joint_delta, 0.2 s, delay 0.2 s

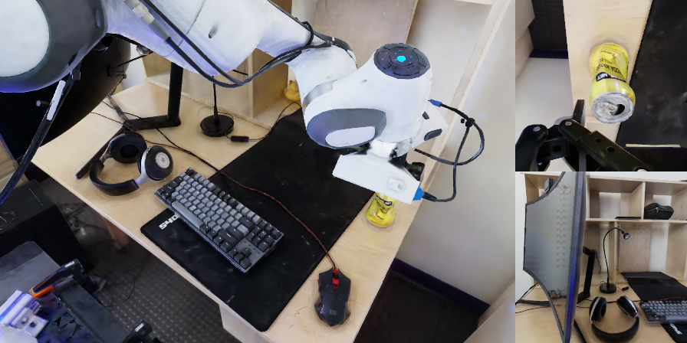R joints -21 40 -12 -90 33 145 -56, 683 -382 155, 38 0 -92, -2 100 -1, 88. Camera 113 -472 638, 61 45 -66, 58 -81 -2

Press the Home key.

R619436397390365425657500
